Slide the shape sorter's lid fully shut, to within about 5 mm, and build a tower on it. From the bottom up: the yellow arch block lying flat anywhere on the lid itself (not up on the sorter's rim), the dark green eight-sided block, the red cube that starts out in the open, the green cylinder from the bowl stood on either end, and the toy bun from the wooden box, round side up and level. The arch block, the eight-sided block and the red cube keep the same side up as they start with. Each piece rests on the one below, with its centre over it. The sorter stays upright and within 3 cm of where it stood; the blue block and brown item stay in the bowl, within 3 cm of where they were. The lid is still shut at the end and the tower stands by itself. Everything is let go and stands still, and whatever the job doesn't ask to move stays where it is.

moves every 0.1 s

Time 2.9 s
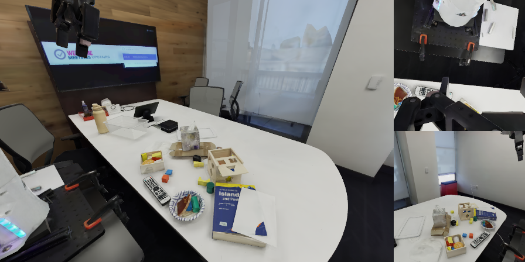C526 R424500350464593491419474552087e361444279

R511507502500503498500
R521514503500505496500
R533521505500508495500
R540527504500511494500
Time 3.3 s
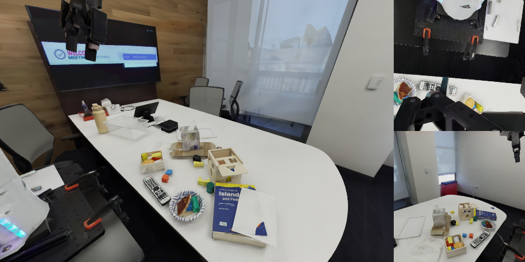C526 R430503352467594493420476555087e362443280

R544529503500512494500
R534523501499510495500
R534522501499510495500
R536523502499511494500
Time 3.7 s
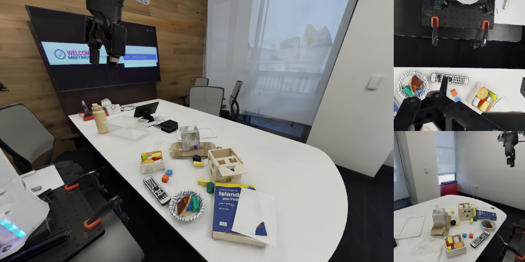C526 R440510354471596497424479562087e364441284

R541525502499512492500
R534522500499510494500
R534523500499510494500
R537524501499511494500
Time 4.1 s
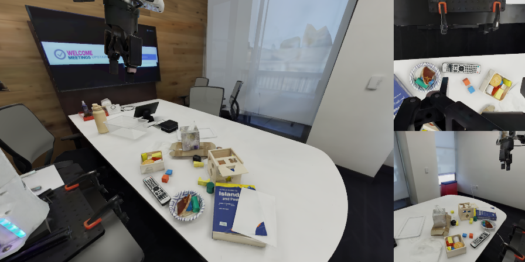C526 R450517355477597500429483568087e367439288

R541526502499512493500
R534522500499510494500
R535523500498510494500
R537524500498510494500
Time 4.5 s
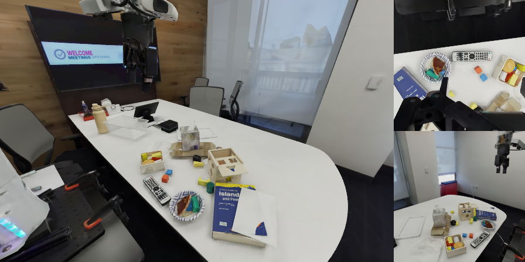C526 R460523357483599503435487575087e371437292

R542526501499512493500
R534522500499510495500
R535524499499510495500
R537524500499510494500
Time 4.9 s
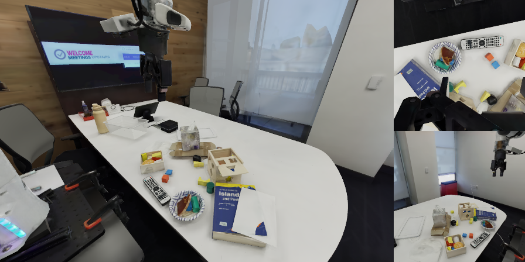C526 R471530358489599504441490580087e376436297

R542526501499512493500
R534521500499510495500
R535523500498510495500
R538523501499510494500
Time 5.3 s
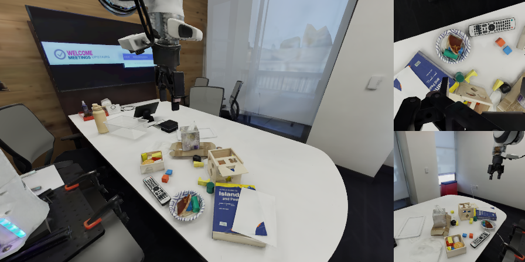C526 R480537360495600506448493585087e382435302

R544524502499512493500
R537519501499510495500
R538520502499510495500
R541521503499511495500
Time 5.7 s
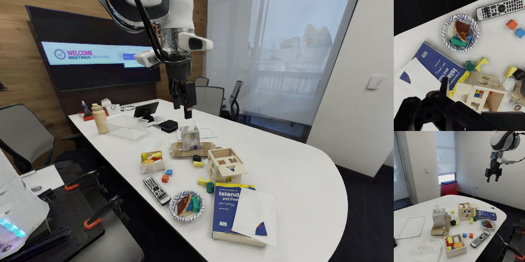C526 R490544361502600506455496589087e388435308

R545523504500512494500
R538520503500510495500
R539522504500510496500
R541523505500511495500
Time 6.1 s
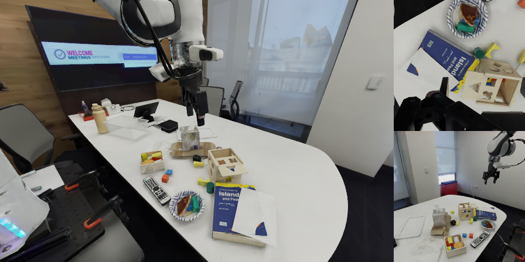C526 R500550362509599505463498593087e395436314

R543523505501511495500
R538521504500510496500
R534519504500509497500
R530515503500508497500
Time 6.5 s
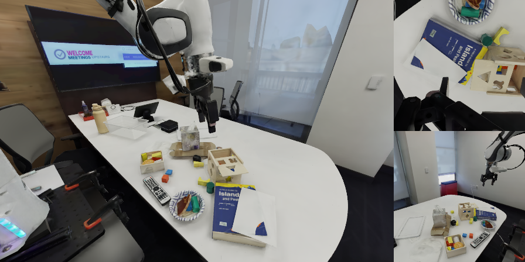C526 R510556363514599504471500596087e402438320

R527512503501508497500
R524510502501507497500
R520509501501506498500
R517508501501505499500
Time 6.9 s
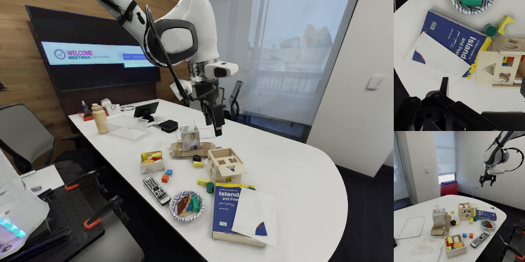C526 R515559364517598504475500597087e406440324

R515506501501504499500
R514506501501504499500
R514505500500504499500
R513506500500504499500
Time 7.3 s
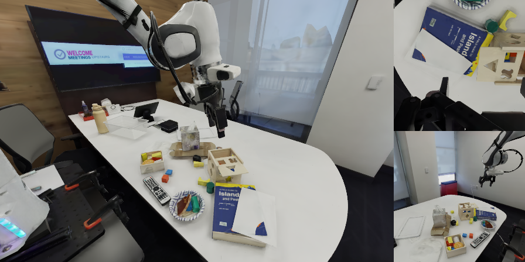C526 R518561365519598504477500597087e408441325

R511504500500504499500
R509503499500503500500
R507502499
R506501499
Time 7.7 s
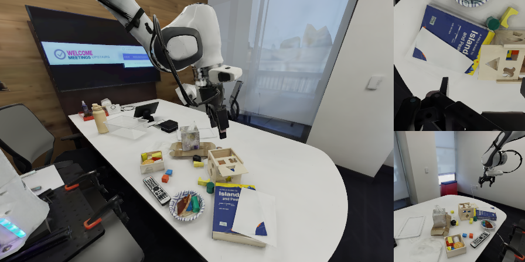C526 R519561365519598503479501598087e409442326

R505500499
R504500499
R504500499
R502501499
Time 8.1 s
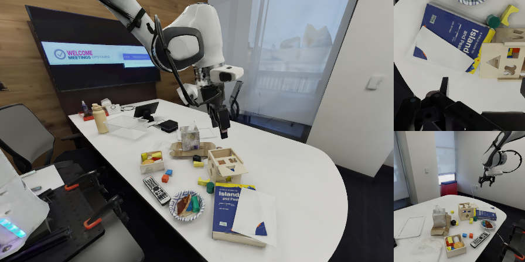C526 R520561365520598503480501598087e410442327

hold
hold
hold
hold
R498499500
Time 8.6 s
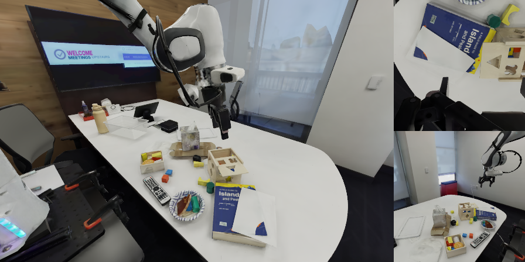C526 R521562365519598503480501598087e410442327

hold
hold
hold
R504510501501500500460
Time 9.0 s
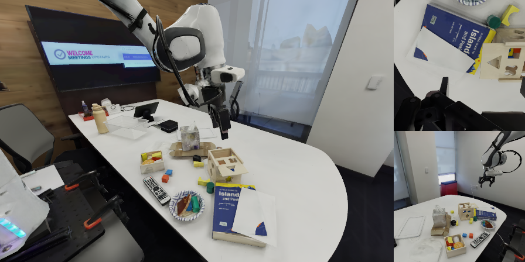C526 R520562365519598503481500598085e411443327

R510521502501500500460
R517534502500499500460
R524544503500498499460
R528549503499497498468
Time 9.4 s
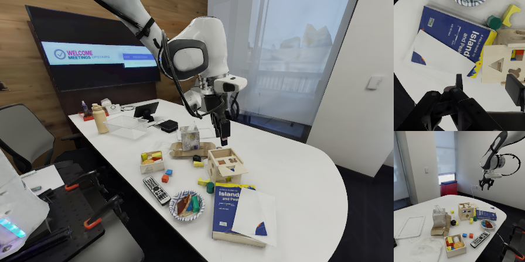C526 R523569365517598504483499598052e415446331

R530551504499497498477
R531550504499497498486
R532549505500496498495
R526535504500496498500
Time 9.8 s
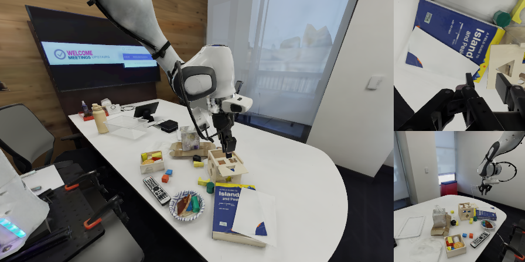C526 R529583365516599503482500598033e425453337

R526535504500497498500
R526536504501497498500
R528541505501497498500
R524533503501497498500
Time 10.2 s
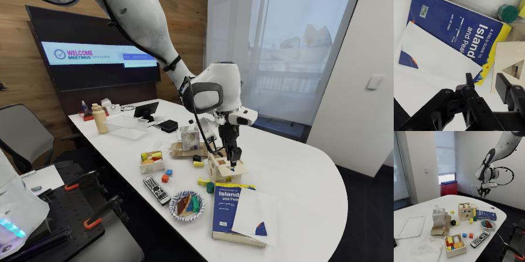C526 R534593366515599503482500598033e432461339

R525536503500497498500
R526538504500496498500
R528543505500496498500
R524535504501497497500
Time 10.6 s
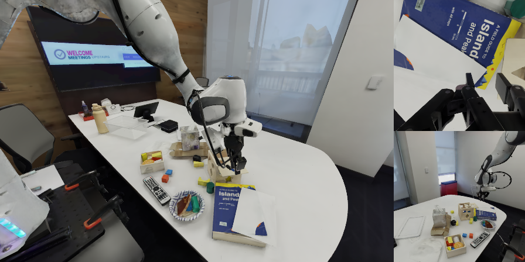C526 R539603366515599503482500598033e439469342

R525538503501497497500
R526539504501497497500
R524534504501497498500
R520533508501497498500
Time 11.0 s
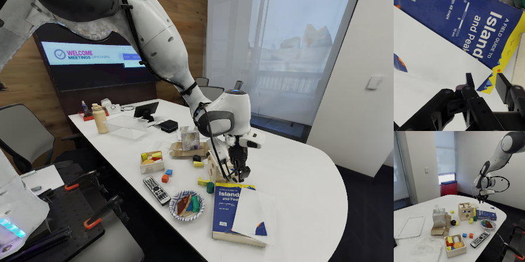C526 R543613367515599503482500598033e444477343

R515531512500497497500
R509522517500497497500
R505515521501497497500
R502508525500497497500
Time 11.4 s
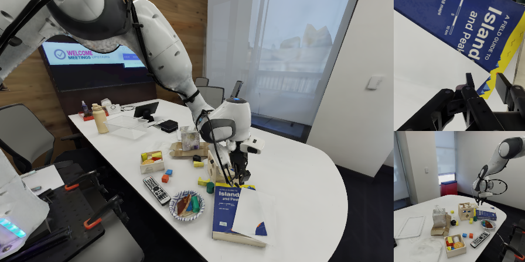C526 R545619371515599503480500598033e447483345

R501504528500498497500
R499502529
R498503528
R499503521
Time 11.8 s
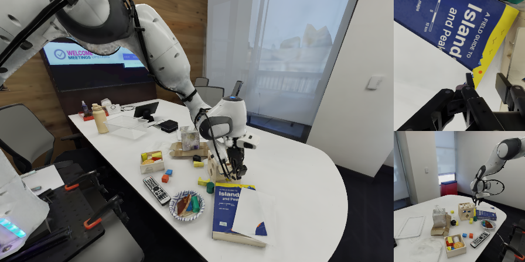C526 R544619379515599505479499598033e446484347

R499504517
R500504514
R500503512
R500503510
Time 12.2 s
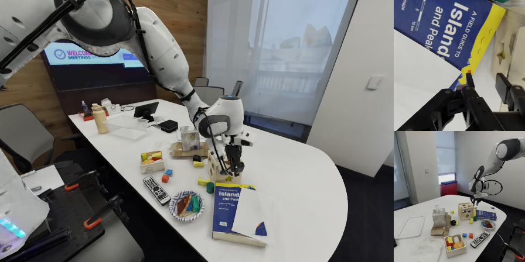C526 R543619383516599505479499598033e445485349

R500503509
R500503509
R500504507
R500504508
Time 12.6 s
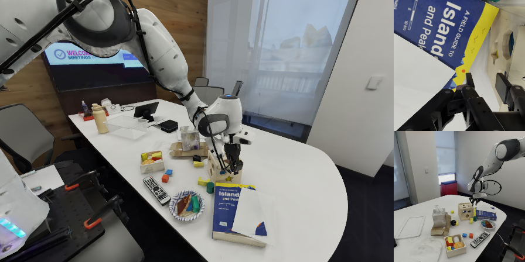C526 R543619386516599505479498598033e444486351

R499503508
R500503506
R500503504
R501503501
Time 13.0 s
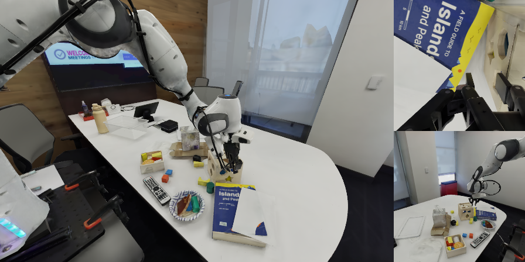C526 R542619388516599505479499598033e444486351

R501503501
R501503501
R500503501
R500503501
R499503501
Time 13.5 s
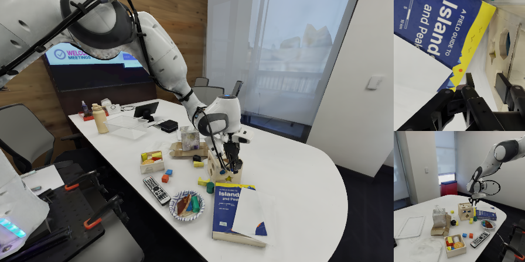C526 R543619388517599503479500598033e444487352

R499502501
hold
hold
hold
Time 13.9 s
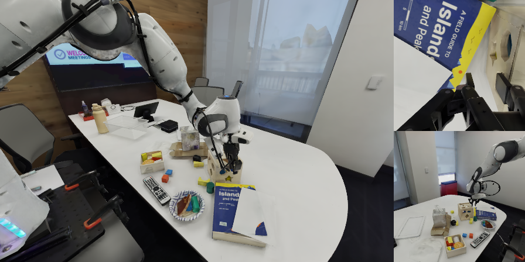C526 R542620388517599503479500598033e444487353

hold
R501498500
R501498500
R501498500
R501498500
R501498500
R502489497
R502481493
R501471489501502500522
R499463485500503500522
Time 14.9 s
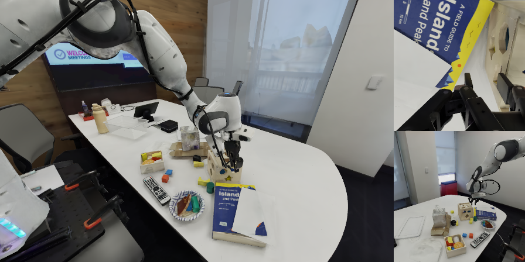C526 R544616388519598504479500598041e443485353

R487462485500505501519
R473464487499507502510
R456473494499509503500
R444480499498510503500
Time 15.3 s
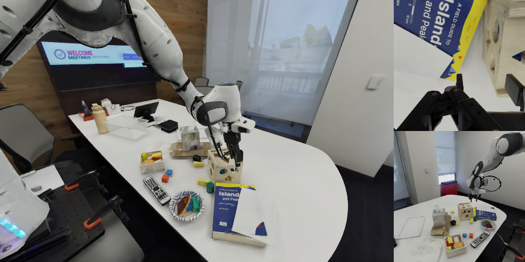C526 R542608388520598504485499599056e439478352

R443487501498510502500
R442493502499510501500
R444498502499511500500
R445501501499511500500
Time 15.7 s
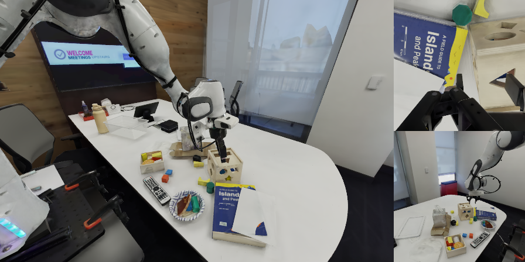C526 R527607394519598501495500600056e431472357

R446505501500512500500
R448508502500512499500
R450510503500512499500
R453516502500512499500
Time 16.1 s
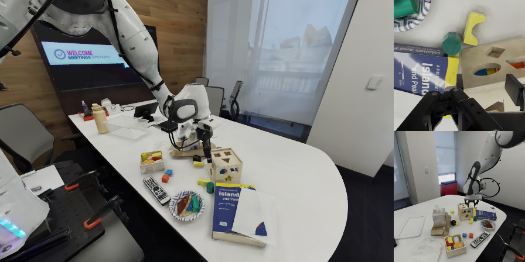C526 R513611398519598498505501600056e424471362

R457520503501512500500
R462523501501512499500
R472530498500512499500
R481533495500511499500
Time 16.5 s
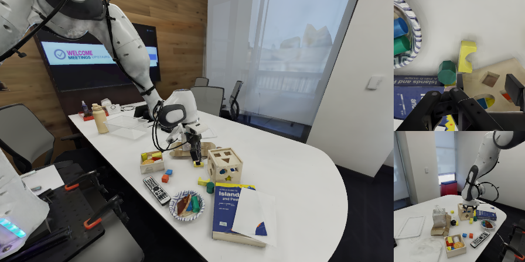C526 R502618402519598497515500599056e419472367

R488533494499510499500
R495525493500508498500
R501521494500506498500
R505517496500505499500
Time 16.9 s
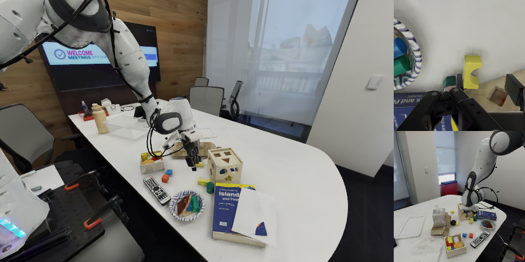C526 R499626401520598495522501598056e419478371

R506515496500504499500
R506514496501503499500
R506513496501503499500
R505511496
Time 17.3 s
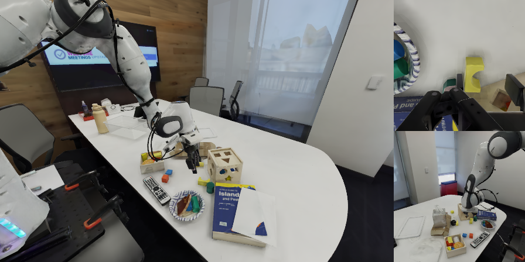C526 R499630401520598494523501597056e420481373

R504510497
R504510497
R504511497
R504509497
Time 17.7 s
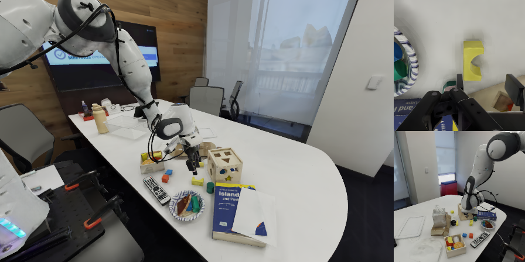C526 R500632401521598494524501597056e420483374

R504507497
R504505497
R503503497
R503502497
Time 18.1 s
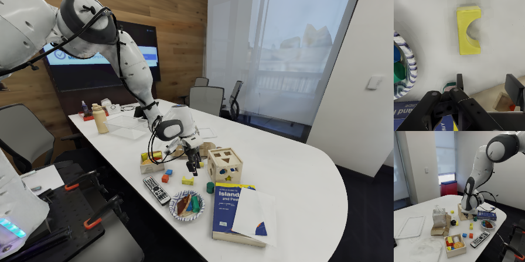C526 R500633401521598494526500597056e421484374

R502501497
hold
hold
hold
